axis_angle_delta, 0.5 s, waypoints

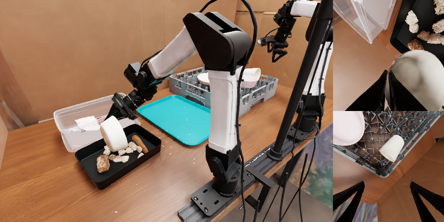R 320 -496 250, 26 -20 -95, 69 -64 32, 93. L 345 452 152, 15 84 -52, -72 -27 -64, 6. Camera -173 564 475, 72 -49 -50, -57 -82 -1

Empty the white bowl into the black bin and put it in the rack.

right position: 0.0 0.0 0.0; rotation: -0.25 0.14 0.96 0.1; gripper: 9.3
left position: 1.3 -7.4 3.8; rotation: -0.51 -0.86 -0.06 20.6; gripper: 0.0
